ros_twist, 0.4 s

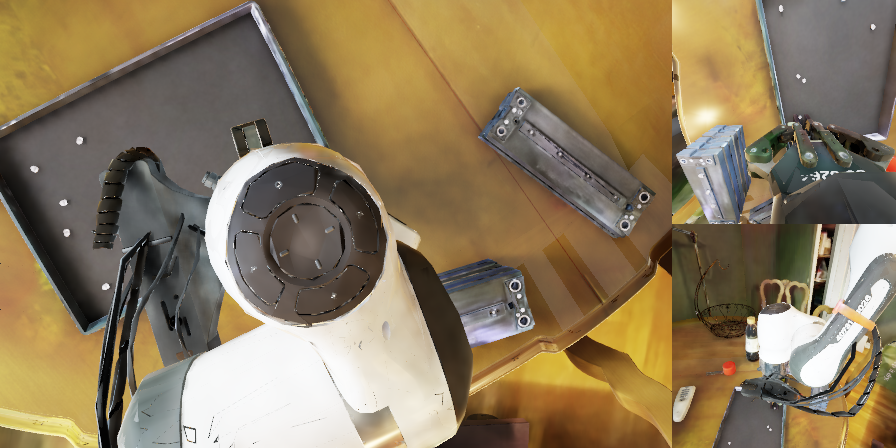R 543 185 26, -1 0 -100, 95 30 -1, 15. Camera 583 223 681, -9 -15 -98, 2 -99 15

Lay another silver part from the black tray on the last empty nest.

twist: {linear: {x: -0.003, y: 0.005, z: -0.003}, angular: {x: 0.00, y: 0.00, z: 0.00}}
gripper: {position: 0.015}
